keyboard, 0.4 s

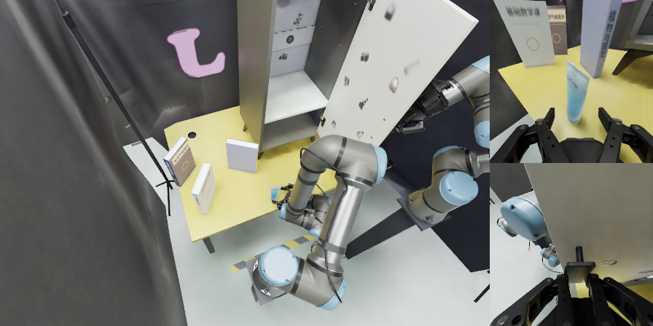R 521 651 571, -69 71 -13, -19 -1 98, 31. L 167 1132 532, -77 48 42, 48 0 88, 87. Camera 1173, 0 84 54, 100 0 0

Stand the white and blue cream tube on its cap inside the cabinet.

R> x31 L> a12 f9 w4
